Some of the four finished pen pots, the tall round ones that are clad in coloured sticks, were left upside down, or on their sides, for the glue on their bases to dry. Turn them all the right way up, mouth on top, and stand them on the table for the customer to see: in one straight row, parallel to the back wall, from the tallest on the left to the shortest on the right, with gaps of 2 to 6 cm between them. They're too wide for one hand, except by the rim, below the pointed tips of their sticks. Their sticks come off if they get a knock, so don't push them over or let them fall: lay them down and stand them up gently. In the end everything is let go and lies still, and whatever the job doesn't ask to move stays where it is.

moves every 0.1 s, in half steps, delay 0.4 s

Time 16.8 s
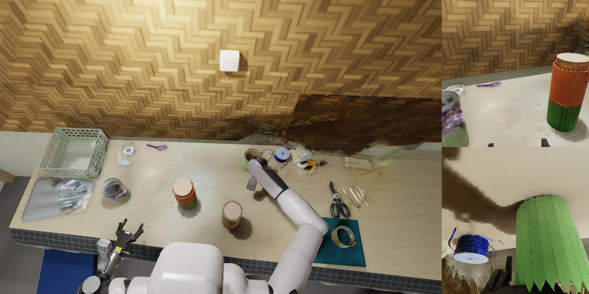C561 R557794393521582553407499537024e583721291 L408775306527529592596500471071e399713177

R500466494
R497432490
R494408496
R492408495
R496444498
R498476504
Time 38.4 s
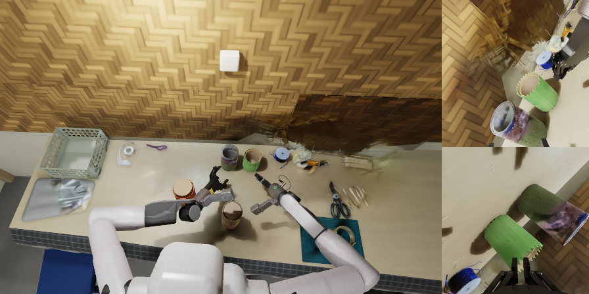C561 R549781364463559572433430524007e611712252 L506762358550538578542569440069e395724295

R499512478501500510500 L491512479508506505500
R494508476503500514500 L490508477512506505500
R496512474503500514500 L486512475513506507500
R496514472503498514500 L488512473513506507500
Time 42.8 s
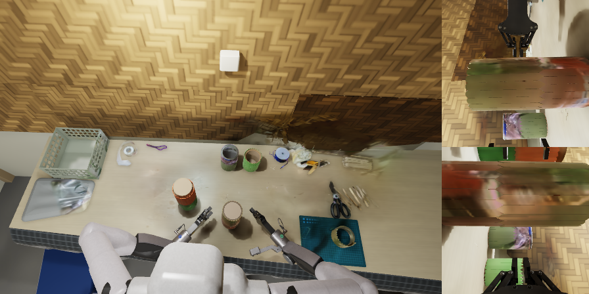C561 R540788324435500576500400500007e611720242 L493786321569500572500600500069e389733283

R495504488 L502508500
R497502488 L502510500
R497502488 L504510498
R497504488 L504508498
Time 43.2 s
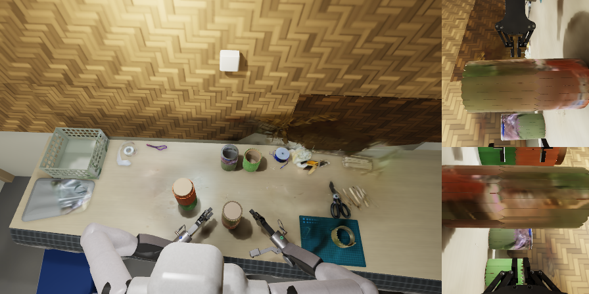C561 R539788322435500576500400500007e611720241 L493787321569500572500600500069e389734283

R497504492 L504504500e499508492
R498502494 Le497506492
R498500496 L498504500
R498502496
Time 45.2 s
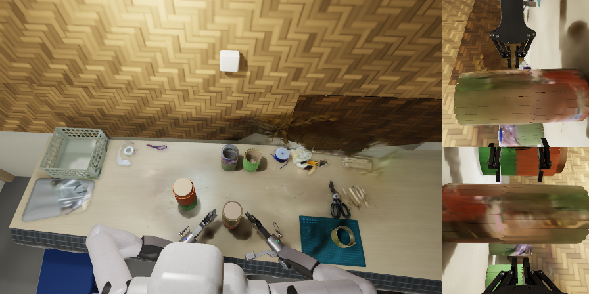C561 R534789319435500576500400500007e610721241 L498789320569500572500600500069e393738282

R488500499 L512500497
R490500499 L510498497
R490500499 L510498497
R490500499 L510500497
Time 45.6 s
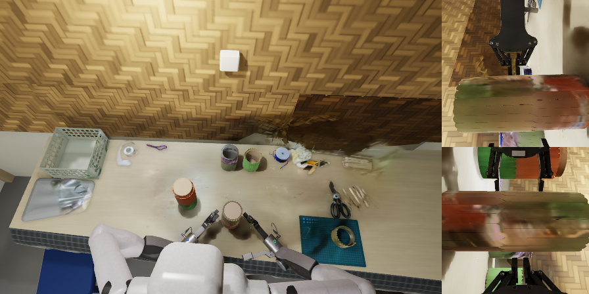C561 R531788319435500576500400500007e610722241 L501789319569500572500600500069e394739283

R490500499 L510500499
R490500499 L510500499
R490500499 L510498499
R490500499 L510500499
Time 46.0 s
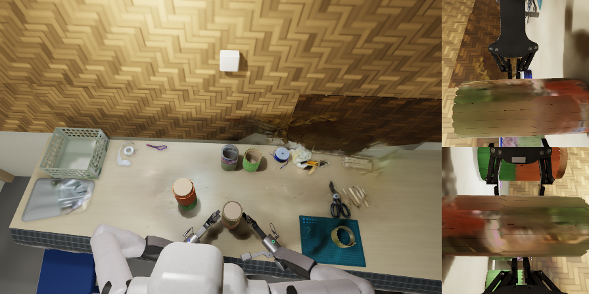C561 R529789319435500576500400500007e610722241 L503789319569500572500600500069e395740283

R488500499 L510500499
R486498499 L512500499
R484498497 L514498497
R484498497 L514496497
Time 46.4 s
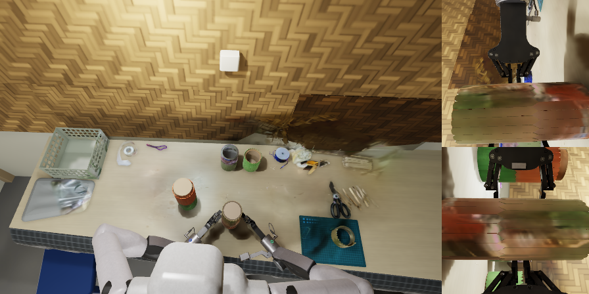C561 R528789319435500576500400500007e609723241 L504789318569500572500600500069e397741283

R484496497 L514496495
R484496495 L514496495
R484496495 L512496493
R484496495 L512496493
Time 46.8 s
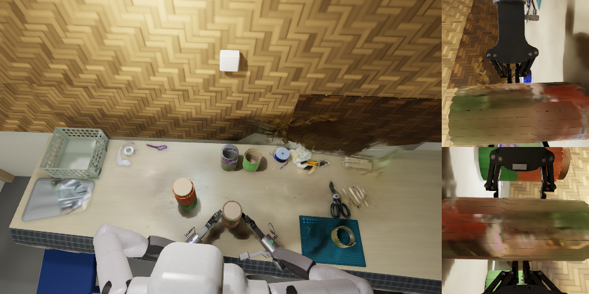C561 R528789319436501577499400500006e610723241 L504789319568500573499600500069e397741284

R484496495 L514496493
R484496495 L514496493
R484496495 L512496493
R484472495 L512472493
R484448495 L514448493
R486442501486494505500 L516442493486500497500
R486452505472492506500 L516452493472496496500
R488460507470490504500 L518462495466496494500
R491470509468488504500 L520470497466496494500
R491474511466488504500 L520474499465494492500
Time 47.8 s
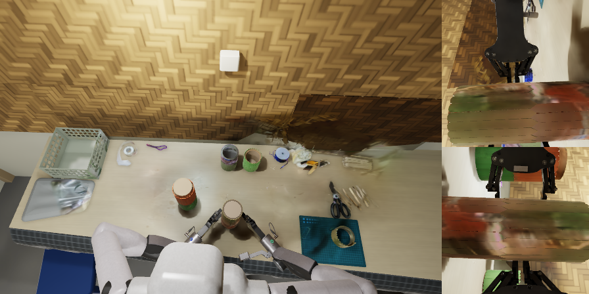C561 R528785319436506577498400507006e611717240 L504785320567506574497600495069e395738285

R491476511468488502500 L520476499465494492500
R491480511468488502500 L522480501465494492500
R493484513468488502500 L522482503465494492500
R491486513468488500500 L522484503465494490500
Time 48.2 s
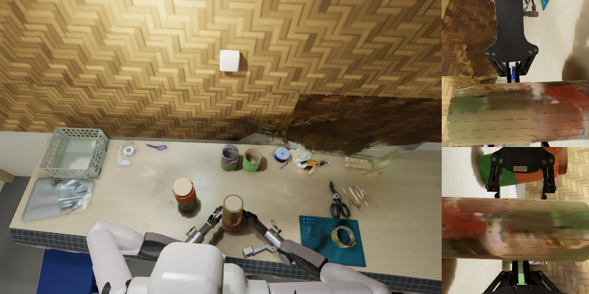C561 R529783320433523570498405530006e614707239 L505783320563523574499596471069e393735286

R493490515468488500500 L522486503467494490500
R493494515468488500500 L524490504467494488500
R495498514468488498500 L524494504467494488500
R495502516468488498500 L524496506467494488500
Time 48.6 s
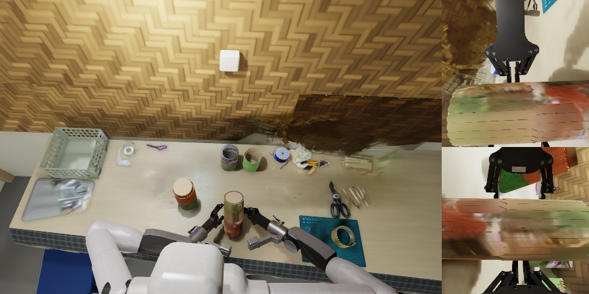C561 R531783322429542557495416555006e614702238 L507783320558542569503584446070e392734286

R493506517468490498500 L525500508467492488500
R493508517470490498500 L523502510469492490500
R493512515470490496500 L523506510469494488500
R489504511482492499500 L519498511483496491500
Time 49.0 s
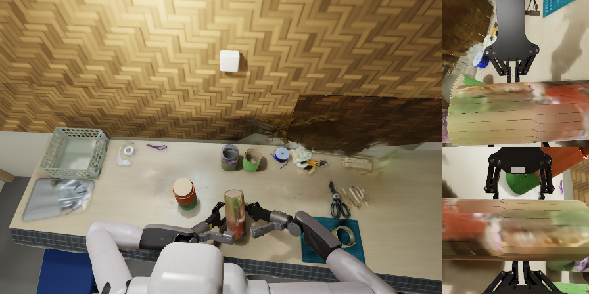C561 R532785324428557539488435575006e614704241 L509786321557558559510566426070e393734286

R487504511484492501500e486538527 L517498511485494491500
R490512503476492498500e482544533 L518506505477494490500
R486512505480494499500 L517504507481496491500
R486510505482494501500 L517504507483496491500
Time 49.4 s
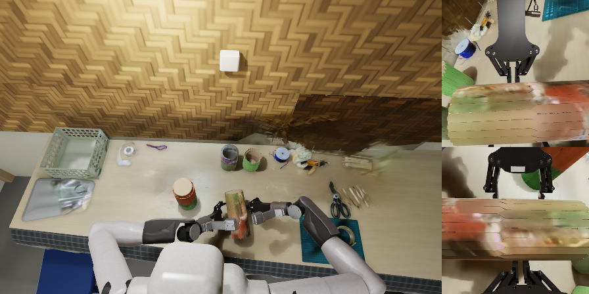C561 R534790327429567521482454587006e612712247 L511790322557568547518546413070e394736286

R488510505482494499500 L517504507483496491500
R486510505484494499500 L515502507485496491500
R486508503484494499500 L515500507487496491500
R486502501490494501500 L515496507493498492500
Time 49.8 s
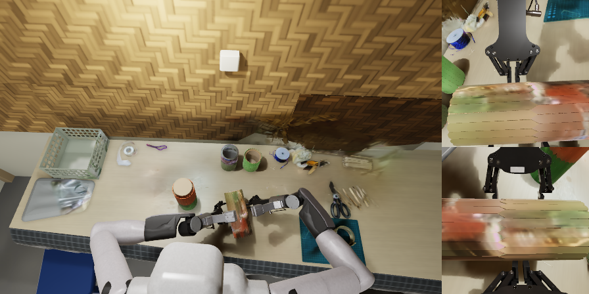C561 R535793328431572508478469592006e609718253 L512794322557572538523531408070e395737285

R486502499492494503500 L515496507496498494500
R488506497490494501500 L514498503492498495500
R486506497490494501500 L514498503491498493500
R486504499490496501500e490496529 L515496507493498492500
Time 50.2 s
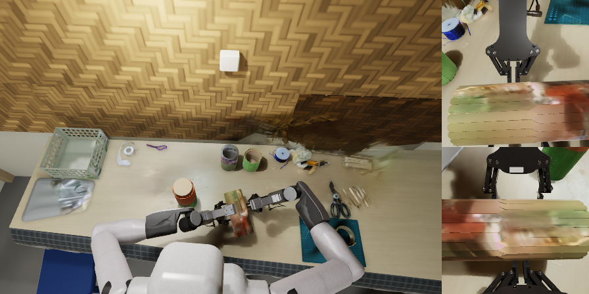C561 R536796329433574498475480595006e606722259 L513797323559574532526519406070e395738285

R488504499490496501500e492490529 L514494505493498492500
R488502499492494501500 L515492507495498492500
R488502499494494500500 L515492507496498494500
R488502497494496500500 L514494505496498494500
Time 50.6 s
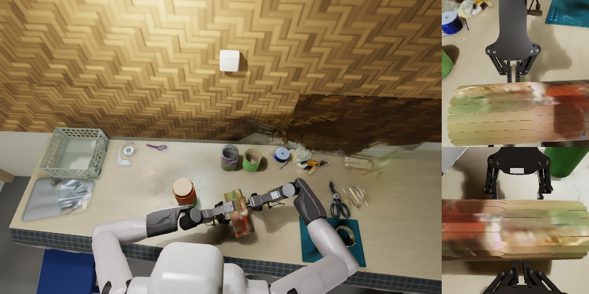C561 R536798329434575491473487595006e603724263 L513799322560576527528512405070e396739285

R486500495494496502500 L514490505
R486500495496496502500e495488518 L512490505500500494500
R486502495496496502500e495484520 L512492505498500494500
R488500497496496500500 L514492505498500494500
